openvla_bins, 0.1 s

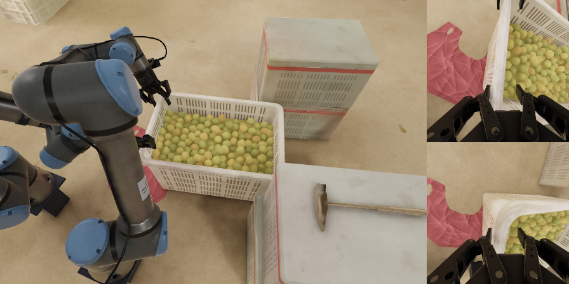R -213 -157 1079, 38 73 57, 92 -22 -32, 56. L -244 22 944, 37 22 90, 92 -22 -32, 56. Camera 1073, 0 -57 -82

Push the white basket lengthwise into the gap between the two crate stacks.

130 128 127 128 130 126 164 129 129 129 128 129 127 164
